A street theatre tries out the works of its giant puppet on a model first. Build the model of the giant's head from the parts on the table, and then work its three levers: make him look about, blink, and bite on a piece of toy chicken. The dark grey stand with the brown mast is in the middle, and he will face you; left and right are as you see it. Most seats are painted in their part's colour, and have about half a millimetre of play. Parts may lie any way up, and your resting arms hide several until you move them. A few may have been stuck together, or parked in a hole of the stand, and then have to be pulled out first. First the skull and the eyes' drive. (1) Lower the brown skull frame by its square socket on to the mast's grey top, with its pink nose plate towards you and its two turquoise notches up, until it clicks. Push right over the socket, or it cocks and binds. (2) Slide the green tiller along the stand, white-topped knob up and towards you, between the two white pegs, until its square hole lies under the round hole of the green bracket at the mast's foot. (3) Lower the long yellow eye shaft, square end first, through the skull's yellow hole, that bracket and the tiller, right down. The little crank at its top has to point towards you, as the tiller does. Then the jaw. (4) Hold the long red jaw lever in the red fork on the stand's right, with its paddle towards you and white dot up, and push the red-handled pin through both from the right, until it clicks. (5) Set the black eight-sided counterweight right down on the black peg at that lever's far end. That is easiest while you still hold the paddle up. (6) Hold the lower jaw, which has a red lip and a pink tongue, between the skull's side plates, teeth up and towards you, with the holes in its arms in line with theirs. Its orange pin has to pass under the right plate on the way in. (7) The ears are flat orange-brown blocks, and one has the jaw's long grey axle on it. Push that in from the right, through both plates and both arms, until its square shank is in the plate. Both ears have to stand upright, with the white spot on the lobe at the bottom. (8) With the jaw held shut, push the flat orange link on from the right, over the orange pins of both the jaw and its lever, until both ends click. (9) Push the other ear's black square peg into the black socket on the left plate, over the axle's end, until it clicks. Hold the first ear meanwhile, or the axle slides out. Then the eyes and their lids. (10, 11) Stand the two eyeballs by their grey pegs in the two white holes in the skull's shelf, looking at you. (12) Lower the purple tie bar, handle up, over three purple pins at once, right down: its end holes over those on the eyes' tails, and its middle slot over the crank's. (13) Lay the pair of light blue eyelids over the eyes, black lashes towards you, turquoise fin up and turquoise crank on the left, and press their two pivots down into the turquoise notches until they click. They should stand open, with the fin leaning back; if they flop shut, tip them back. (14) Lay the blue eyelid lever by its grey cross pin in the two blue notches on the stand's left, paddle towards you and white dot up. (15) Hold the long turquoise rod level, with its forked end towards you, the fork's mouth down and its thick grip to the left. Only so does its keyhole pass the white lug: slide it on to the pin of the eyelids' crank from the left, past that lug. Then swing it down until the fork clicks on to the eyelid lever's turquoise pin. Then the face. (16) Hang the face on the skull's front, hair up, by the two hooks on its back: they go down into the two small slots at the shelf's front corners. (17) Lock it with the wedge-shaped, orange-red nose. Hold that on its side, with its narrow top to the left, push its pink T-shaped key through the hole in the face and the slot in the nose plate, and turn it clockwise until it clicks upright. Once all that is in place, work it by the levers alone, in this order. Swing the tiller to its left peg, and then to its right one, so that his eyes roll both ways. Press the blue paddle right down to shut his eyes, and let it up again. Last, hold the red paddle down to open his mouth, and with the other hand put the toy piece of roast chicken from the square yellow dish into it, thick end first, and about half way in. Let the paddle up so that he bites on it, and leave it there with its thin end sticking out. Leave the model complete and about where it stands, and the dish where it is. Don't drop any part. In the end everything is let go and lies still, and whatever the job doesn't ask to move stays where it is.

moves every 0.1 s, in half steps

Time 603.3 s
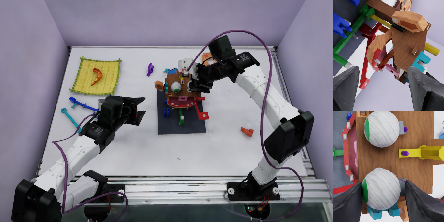C561 R521684384432571520497471596043 L474696369531554579501417556054

R486482514512496510490
R489480510510496509490
R491482510510496509490
R490484508509496507490
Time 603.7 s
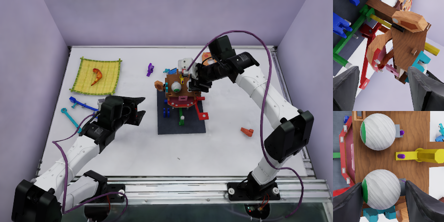C561 R520684385431569521497469595043 L474696369531554579501417556054

R492484507507496508490
R497488503506498506490
R500490500
R502494499
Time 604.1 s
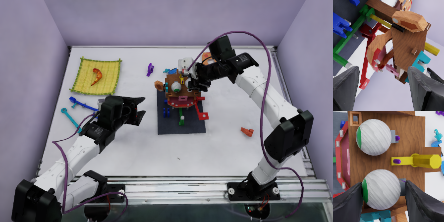C561 R519684386429567521497467594043 L474696369531554579501417556054

R504488499
R501486497
R503488497
R503490497
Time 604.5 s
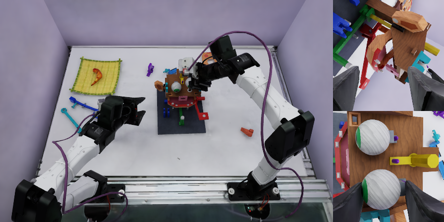C561 R519682386428566522497466594043 L474696369531554579501417556054

R501496497
hold
hold
R500504500
R500504500
hold
R500504500
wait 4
R500504500
R500504500498502501490
R501508502
R501512502
